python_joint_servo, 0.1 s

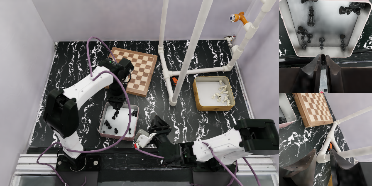R joints 94 75 21 40 65 -43, 150 -36 167, 88 46 -11, 33 -45 83, 24. L joints -34 100 84 -73 -1 -27, 229 130 132, 2 -1 -100, -12 -99 1, 7. Camera -188 22 969, 51 1 -86, 1 -100 -1
right.servo_j([1.632, 1.313, 0.367, 0.694, 1.132, -0.758])
right.gripper.move(0.024)
left.servo_j([-0.591, 1.739, 1.462, -1.279, -0.010, -0.470])
left.gripper.move(0.007)

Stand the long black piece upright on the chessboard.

right.servo_j([1.618, 1.383, 0.309, 0.940, 0.940, -1.060])
left.servo_j([-0.592, 1.741, 1.453, -1.268, -0.008, -0.472])
left.gripper.move(0.000)
